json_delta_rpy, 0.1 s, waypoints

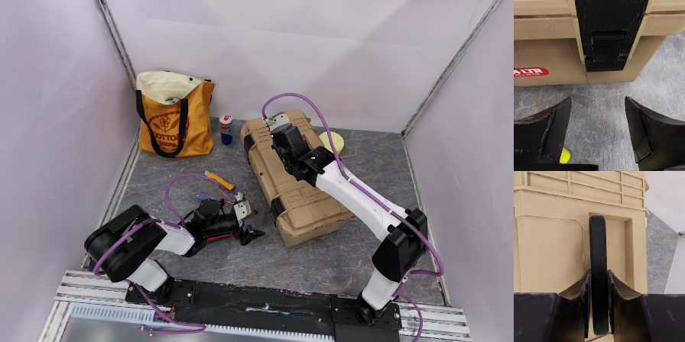R 394 -57 247, 80 4 -59, 35 -84 42, 18. L 224 34 94, 36 -91 -22, -93 -37 1, 68. Camera -144 30 953, 55 3 -84, 9 -100 3

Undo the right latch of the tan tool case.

{"right": {"position": {"x": 3.5, "y": -4.3, "z": -1.6}, "rotation": {"roll": 0.1, "pitch": -0.7, "yaw": -2.3}, "grip": 0.04}, "left": {"position": {"x": -0.9, "y": 0.5, "z": -0.6}, "rotation": {"roll": 0.2, "pitch": -0.1, "yaw": 0.2}}}
